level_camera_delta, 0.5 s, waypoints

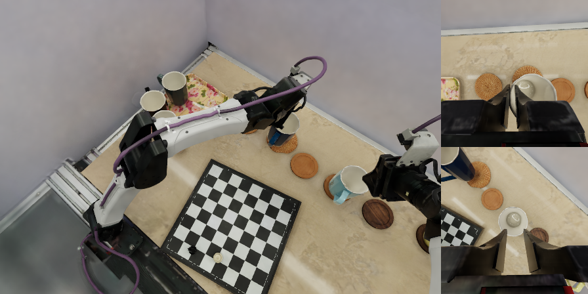R 379 572 181, -4 70 72, 100 0 6, 34. L 175 631 402, 46 66 60, 77 4 -64, 10. Camera 762, -1 91 42, 100 1 0

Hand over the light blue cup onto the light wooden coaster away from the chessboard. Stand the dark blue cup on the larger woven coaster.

R500500500500500500501 L513488500504497492490
